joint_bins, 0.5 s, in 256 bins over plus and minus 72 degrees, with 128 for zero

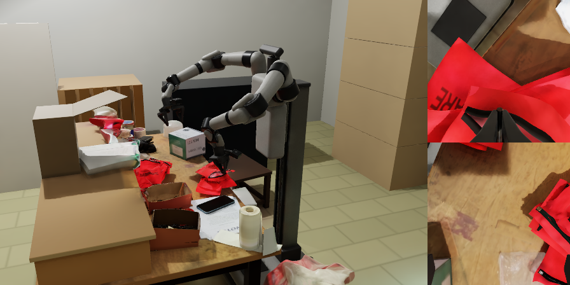R joints -74 60 -77 -75 27 -23 -78, 431 -239 265, -18 47 -86, 93 36 0, 89. L joints -63 31 -86 -98 -72 -70 -39, 271 84 95, -16 12 -98, 75 65 -5, 3. Camera 880 1717 880, -30 -89 -34, -95 32 0

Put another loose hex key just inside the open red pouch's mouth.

128 128 128 128 128 128 128 255 128 128 129 128 127 127 129 52
